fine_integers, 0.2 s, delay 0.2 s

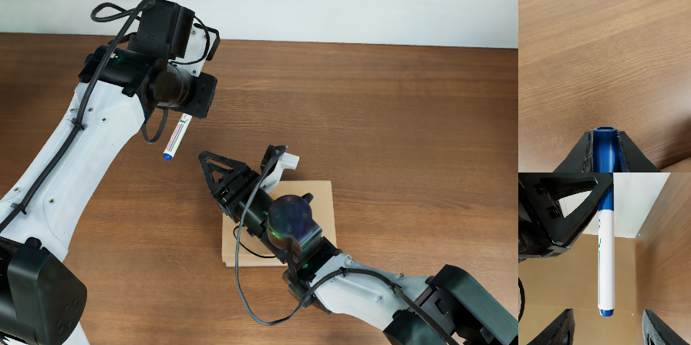R 338 82 202, 70 72 -3, 4 -8 -100, 44. L 467 110 213, 51 -17 -84, -32 -95 0, 15. Camera 58 6 811, 40 -1 -91, 3 -100 2
33805,8212,20198,-15477,5529,-6602,4368,46703,11024,21264,28906,-4759,8417,1530

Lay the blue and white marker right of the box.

35769,10250,20043,-15485,5499,-6573,4212,46679,11031,21249,28906,-4747,8416,0
